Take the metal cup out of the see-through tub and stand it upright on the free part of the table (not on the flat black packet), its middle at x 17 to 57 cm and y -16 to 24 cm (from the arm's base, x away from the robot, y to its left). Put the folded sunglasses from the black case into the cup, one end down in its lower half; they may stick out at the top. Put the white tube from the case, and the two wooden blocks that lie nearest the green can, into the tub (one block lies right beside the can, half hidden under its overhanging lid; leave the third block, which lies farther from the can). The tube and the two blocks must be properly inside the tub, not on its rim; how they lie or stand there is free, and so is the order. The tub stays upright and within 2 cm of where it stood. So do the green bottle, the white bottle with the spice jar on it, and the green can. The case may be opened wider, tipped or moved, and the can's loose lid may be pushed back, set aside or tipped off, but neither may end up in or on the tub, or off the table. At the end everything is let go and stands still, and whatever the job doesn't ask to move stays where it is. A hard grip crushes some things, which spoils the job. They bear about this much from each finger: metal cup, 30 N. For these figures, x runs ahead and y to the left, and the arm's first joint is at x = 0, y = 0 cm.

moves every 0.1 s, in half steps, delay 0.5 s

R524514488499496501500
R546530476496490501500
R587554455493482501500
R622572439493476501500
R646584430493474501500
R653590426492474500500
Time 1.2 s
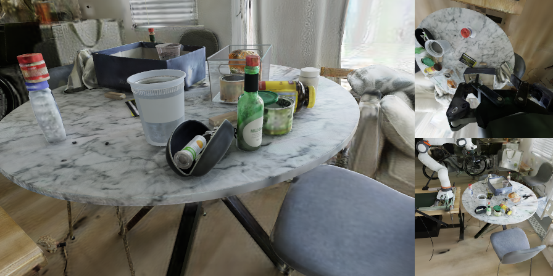C528 R393466420512598518412502547084e336406298

R653592426493474498475
R652590427493474498475
R652590427493476498478
R655588427493476498488
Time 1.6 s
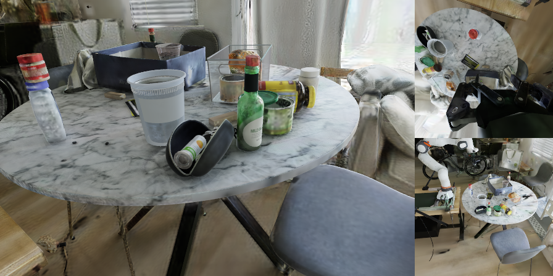C528 R404473414509598515409502541084e339405299

R656588426493478498500
R659588426490478498500
R662588429490476498500
R666588430487474498500
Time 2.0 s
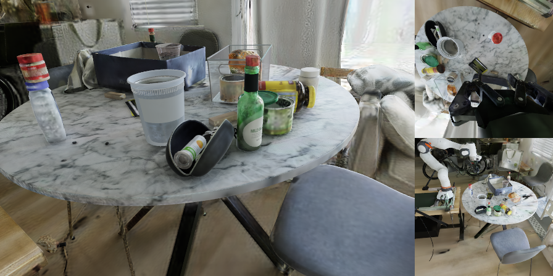C528 R426487402506599513405502530067e345402304

R659594437486468500500
R648598444484464501500
R615588465484462501500
R588578479484460501500
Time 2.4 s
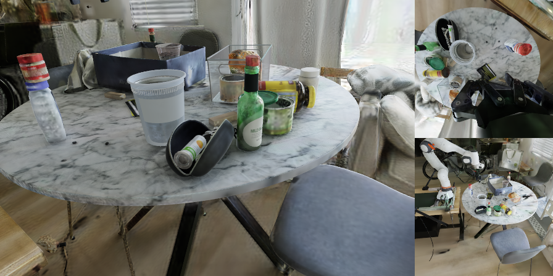C528 R447501390503599511402501520058e355399312

R558548494490472501500
R538522502494484500500
R528502504500492497500
R521490505503496497500
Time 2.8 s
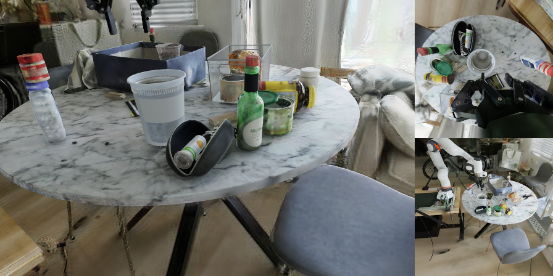C528 R467515379501600505400501505058e368399326

R515488505
R514490503
R510492502
R507496499
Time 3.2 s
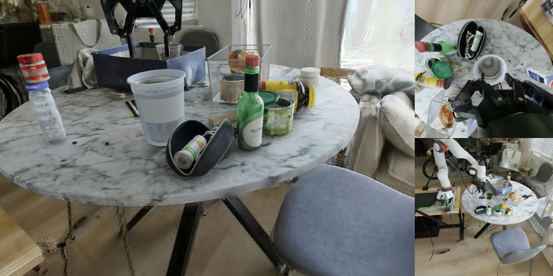C528 R473524377500600498400499492058e377401337

hold
hold
hold
hold
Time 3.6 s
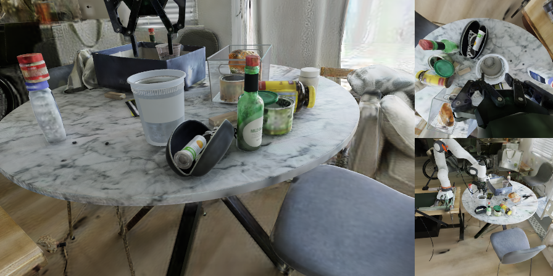C528 R475523378500600499400500491058e377401337

hold
R497530500
R494556500
R493582498
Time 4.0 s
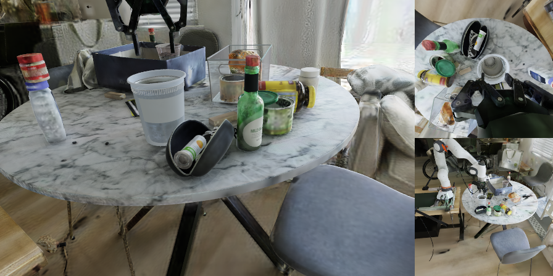C528 R476523377501600500400501490058e378401337

R490598496
R492592497
R493580498
R493566501
R494556503
R494536503
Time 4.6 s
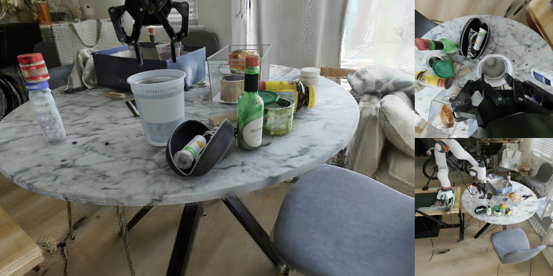C528 R476529377501600501400501491058e380402340

R493522501
R490520498
R490520498
R490520498
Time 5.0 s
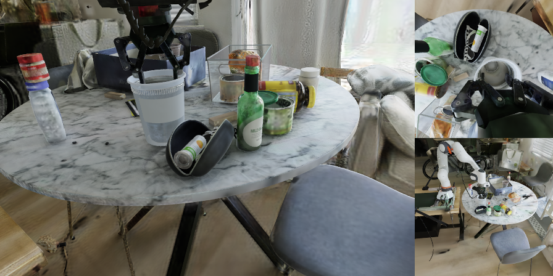C528 R476541377501600500400501491058e384405346

R490518498
R490518498
R490518498
R490502498
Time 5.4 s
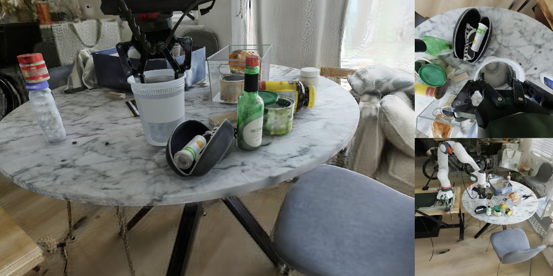C528 R476542377501600500400501491058e385406347

R490486498
R490468498
R490448498
R490422498
R489402497
R489382494
R486372491
R485356490
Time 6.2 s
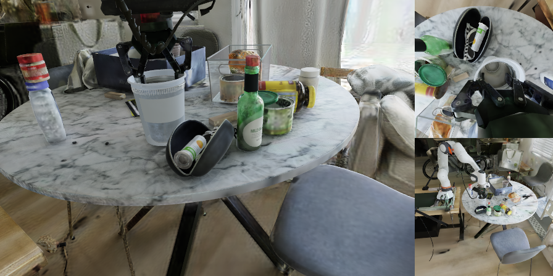C528 R476542377501600501400502490058e385405347

R485344487
R468354498
R450368509
R416412531496504501500
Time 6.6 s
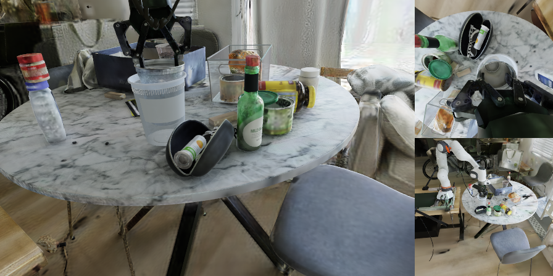C528 R477531379502600501401502489058e381403342

R389448548494504503500
R378484555493502501500
R377508551493502501500
R372536548494504500500
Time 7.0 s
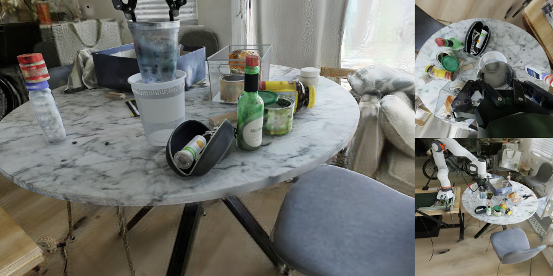C528 R476509379501600502401501489058e373400332

R370558549496504498500
R389594543496504496500
R406622535497504494500
R436638517499504496500
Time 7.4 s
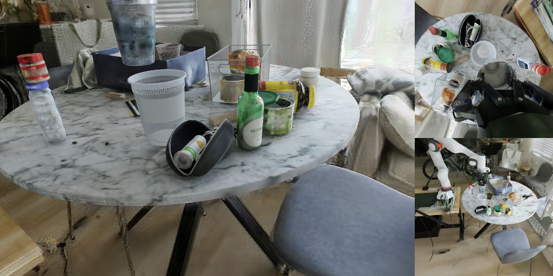C528 R464504388500600502401500488058e367398327

R463648505497504497500
R480624500497506497500
R489600503
R491570505
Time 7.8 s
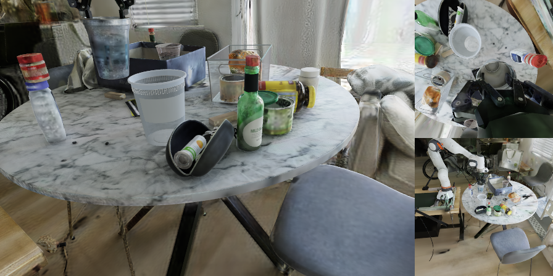C528 R447514398499600501401499488058e365398327

R493548507
R493526507
R493510507
R491502505
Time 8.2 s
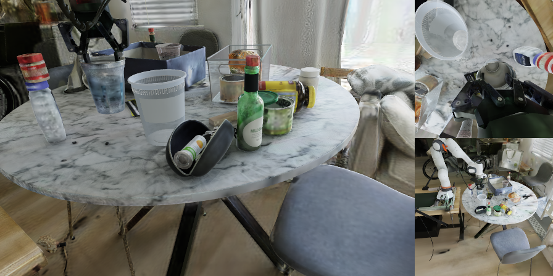C528 R441537398501600500401501489058e370399335

R490502504
R490502504
R490502504
R490502504
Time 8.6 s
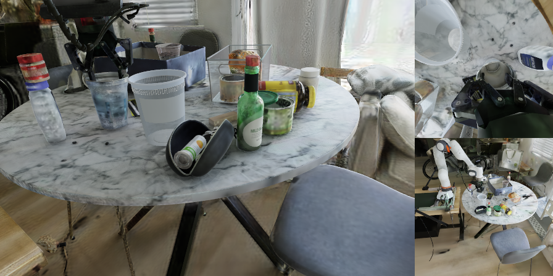C528 R441543399501600500400501491058e373401341

R491502503
R494502500
R494502497
R496502496
R496502496
R496502496500500503493
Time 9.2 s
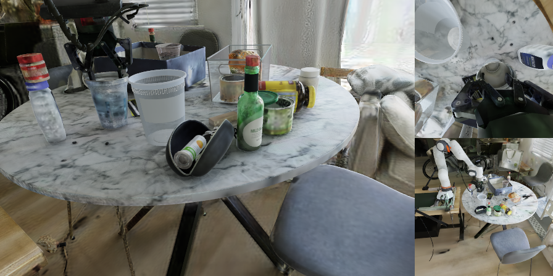C528 R441543399501600500401501490058e373401341

R496502496500500503493
R497502497499500501495
R503496500
R507494502
R500500500
hold
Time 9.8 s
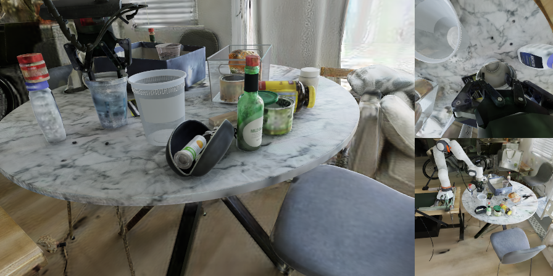C528 R440543399501600500400501490054e373401341

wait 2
R503484500500504500500
R506468500500508500500
R511450500499514501500
R514432500499520501500
R533410499496530501500
R550394497496538501500
R592402489493548501460
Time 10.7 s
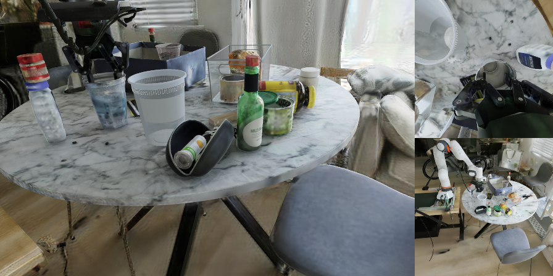C528 R439544399500600500400500491052e373401341

R628416483491556503460
R645452481491554503460
R649488482490550504461
R645524489489546505470
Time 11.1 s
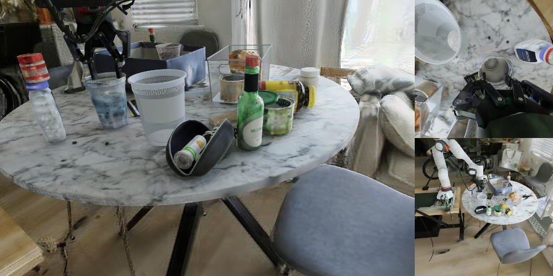C528 R441536401500600501400500500052e371400338

R642546495490544507479
R646566496490550507489
R653580495490556507500
R653602492488566508500
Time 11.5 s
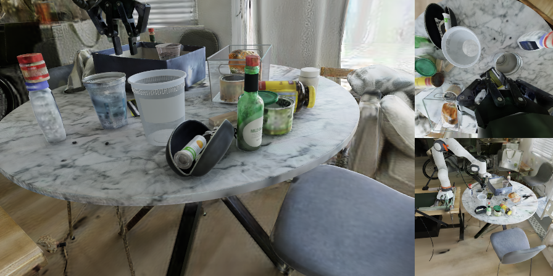C528 R458524399500600501403500524025e373400338

R650620492488574508500
R630634492490576510500
R610640494491576508500
R584620498493564507500
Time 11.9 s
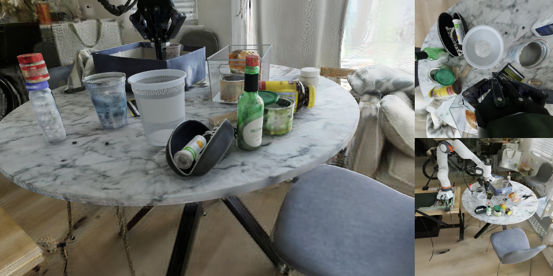C528 R477529396499600499411500546000e384406349

R562596501494552506500
R541556508497534506500
R527526511498522504500
R515506510500512506500
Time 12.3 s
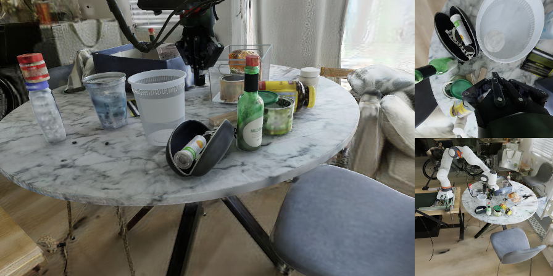C528 R496545393496600497432500574000e400420362

R507498507500510506500
R503496503501508507500
R501500501500508506500
R503502500501506504500
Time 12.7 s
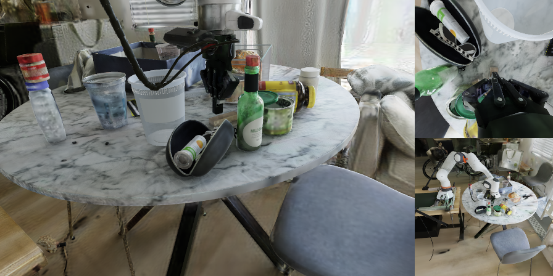C528 R504560392495600495451502587000e409432368

R501504501
R500506503
R498504504
R497502506
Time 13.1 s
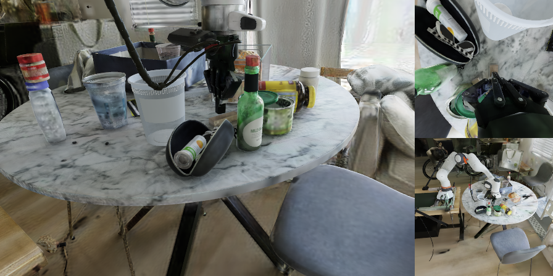C528 R506560393494600495453502588000e410434368

R498498504
R499498501
hold
hold
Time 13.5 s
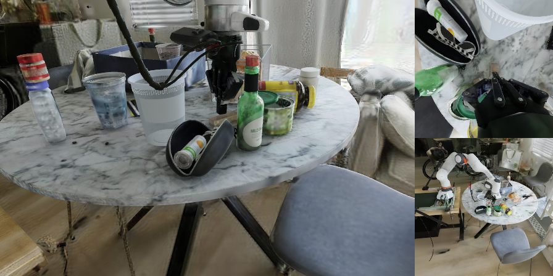C528 R506560392492600495455501590000e411434368

hold
hold
hold
hold
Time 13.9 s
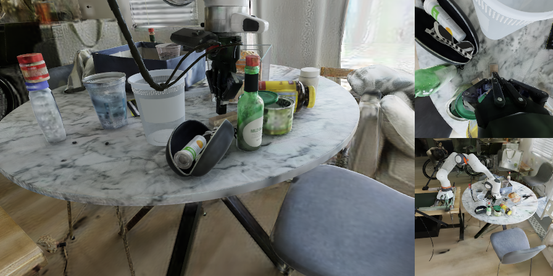C528 R506560393492600496455500590000e411435368

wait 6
R499506501
R500516503
R500524503
R501532499
R503530497
R506526497
R507520499
R508516500
R508516500
R508516500
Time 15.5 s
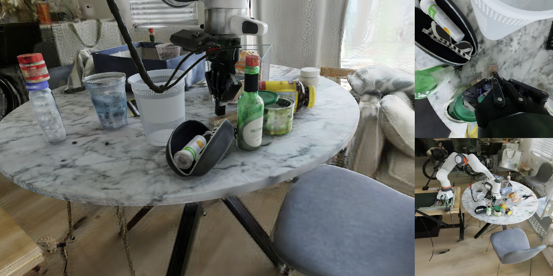C528 R505562394491599496455500589000e412435368

R507516499
R504516499
R504516499
R503516497
R501516499
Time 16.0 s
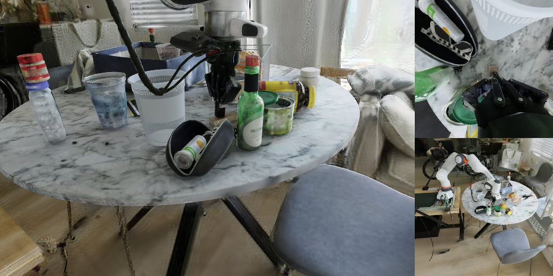C528 R505562393491600496455500589000e412436368

R485514495499498501500
R466512494497498503500
R449510493494498508500
R432508493491498517500
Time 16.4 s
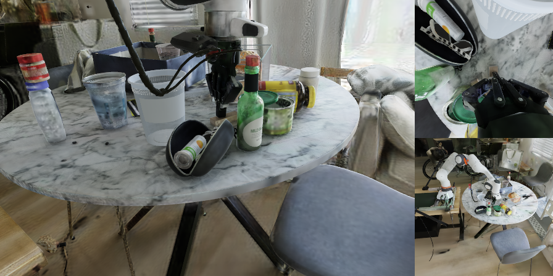C528 R506562394492600496455500590000e412436368

R414506497485498528500
R401506498479498536500
R401504500476500542500
R411504502474500542500
R426506504475500535500
R438506504478498526500
R439506503483498517500
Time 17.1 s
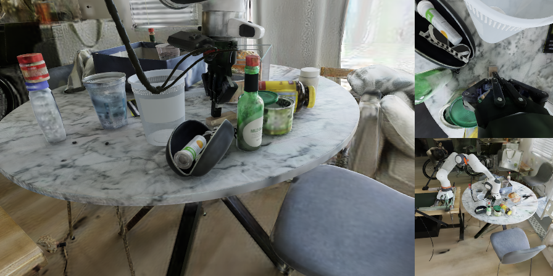C528 R501562394487599495455499589000e411435369

R436506503487500510500
R446506499487500507500
R455506493489500505500
R459506489491500505500
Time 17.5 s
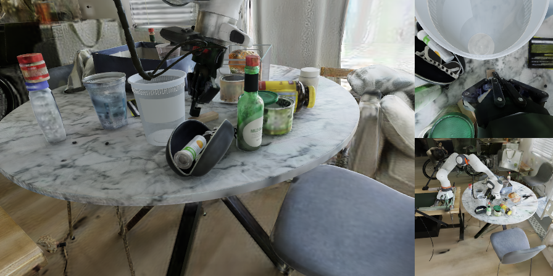C528 R489562396469594488455497589000e411437370

R462506486491500505500
R464506485491500505500
R464506485491500505500
R464506485491500505500
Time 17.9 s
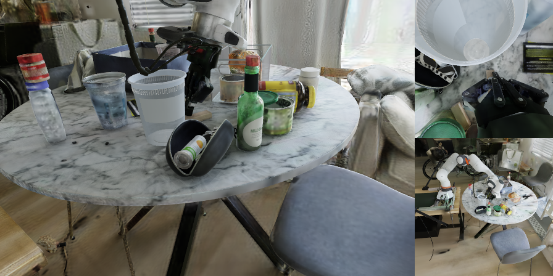C528 R485562398466593485454498589000e411438371

R465506486491500505500
R478498491491500505500
R490488496491500505500
R517482512496484507500
R543476525500468508500
R564474535504456507540
R577472534504452507540
R559478518501464504539
R539482507498476504530
R518486496494486503521
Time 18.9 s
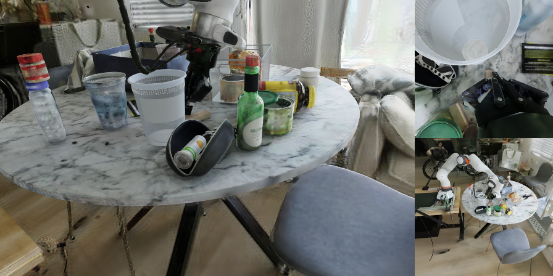C528 R485561400465592483450497587000e412440372

R509484492493492504512
R504482490493494504500
R503480492493494504500
R504482493494496503500
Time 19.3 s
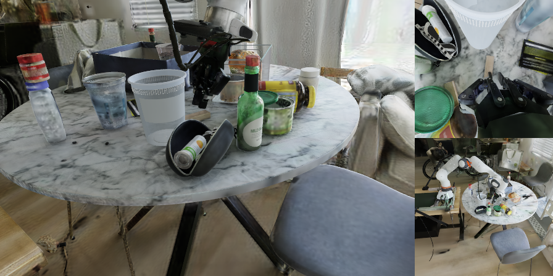C528 R493560405467593482437492577025e416446372

R502490496
R500496497
hold
hold
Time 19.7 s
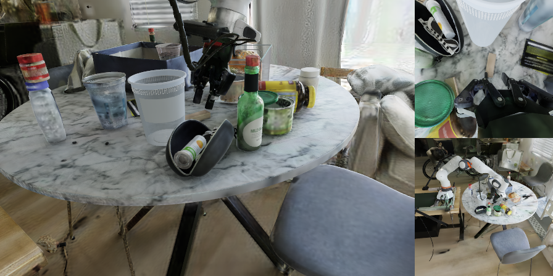C528 R494560405467592480434493575042e417448373

hold
hold
hold
hold
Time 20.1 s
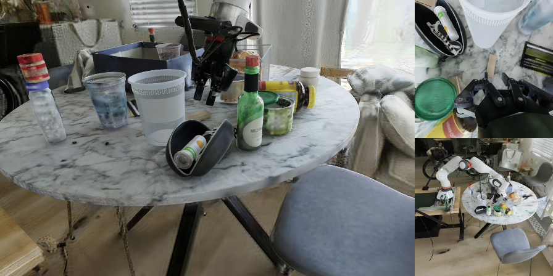C528 R495558405467592478433493574042e417449372

R507506496493510498500
R514512492486518500500
R517524492484520498500
R519538493484518498500
R511542495489514497500
R504540496492508497500
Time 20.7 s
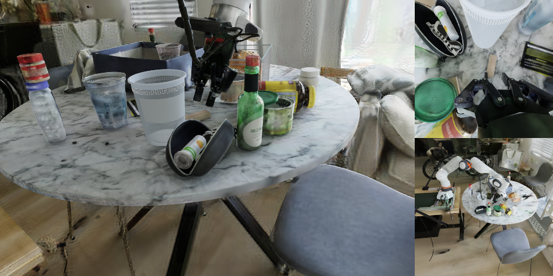C528 R495558404466591478433494574042e418450372

R501526499494506497500
R504512502496504496500
R506504503497504494500
R507500504497504494500
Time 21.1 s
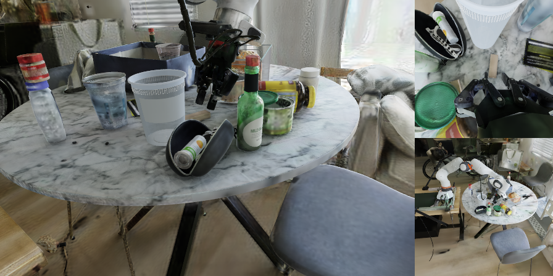C528 R496561403464590476439497579042e420454373

R506500503497504494500
R506500503499504496500
R506502503
R504502502
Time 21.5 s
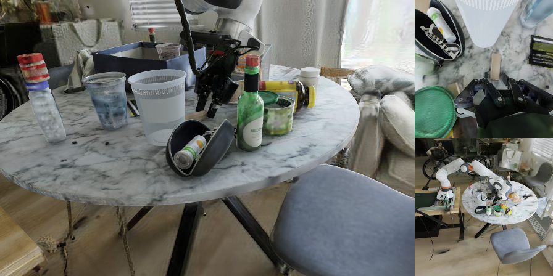C528 R495565402463589474440498580042e421458373

R504502502
hold
hold
hold
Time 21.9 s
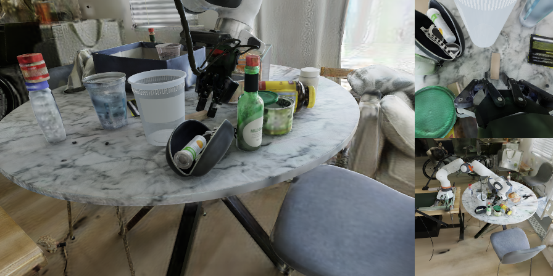C528 R496565403463589474441499581042e420458373

hold
hold
hold
R499500501500500500460
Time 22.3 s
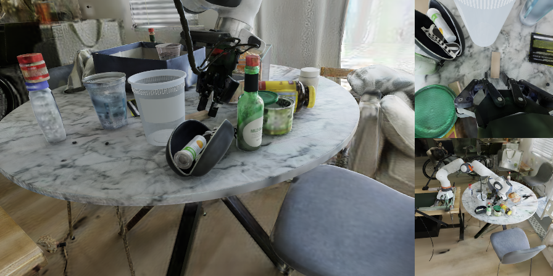C528 R496564403464590474441500581042e420458373

R499500501500500500460
R499500501500500500462
R499500501500500500471
R499500501500500500475
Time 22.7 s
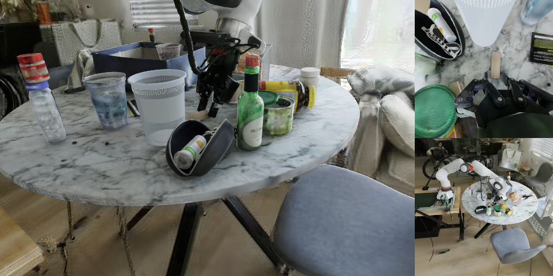C528 R496565403465590474441501581042e420458373

R497500500500500500475
R499500499500500500475
hold
hold
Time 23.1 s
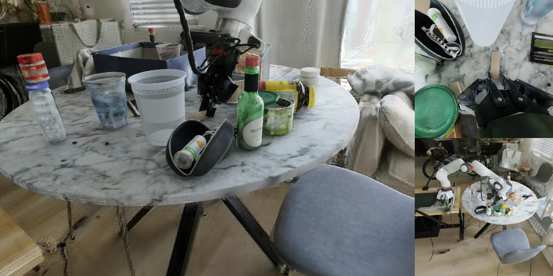C528 R496565403465590473441501581025e420458373

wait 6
R500474503506496497490
R503450503510492493490
R506398506520482486490
R503352506527474485490
R494314500534468481490
R486294494537464478490
R465300478540458473490
R447312462543454470490
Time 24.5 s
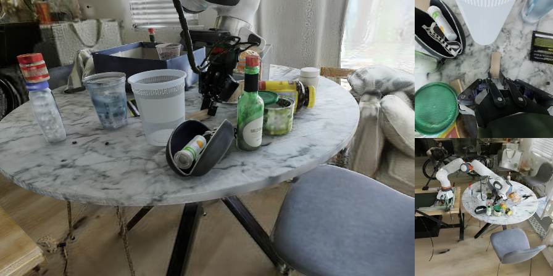C528 R498563404468591475440501580025e419454373

R422358444540452470490
R403396433537454473490
R398442434532460478490
R402470441527468482490
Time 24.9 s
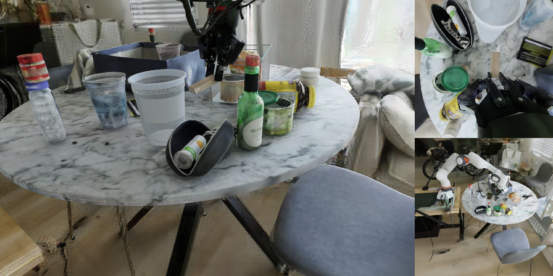C528 R503539407482598488430496572025e411435368

R398484434530466480490
R394488427533464477490
R401486428532464475490
R411480433529468475490
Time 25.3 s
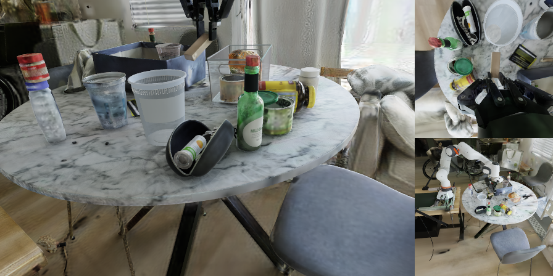C528 R497517399499600508416495554025e393411352

R439476459520476481490
R465474481512482486490
R486474497506488492490
R500476506503490492490
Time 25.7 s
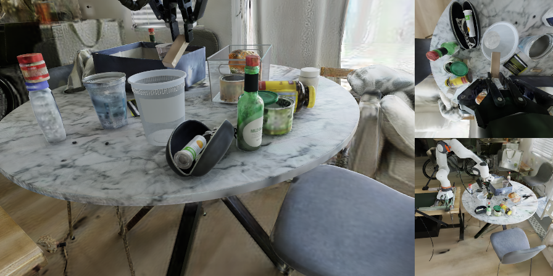C528 R484519388506597523409496541025e381403339

R507480507502492493490
R508482506502492493490
R506482506502494496490
R504486504
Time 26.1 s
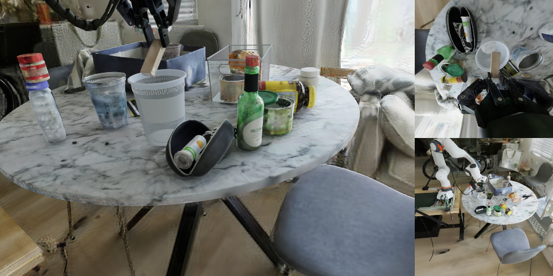C528 R476518383509595531406498535025e372399331

R503490503
R503496500
hold
hold
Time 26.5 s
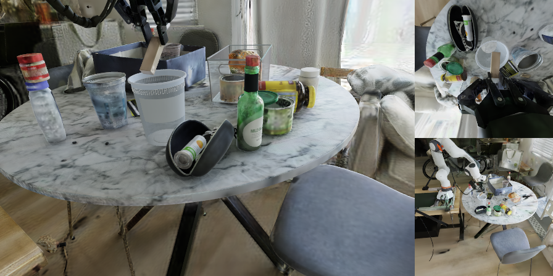C528 R476517383511594532405500533025e371399330

hold
hold
hold
R503530500
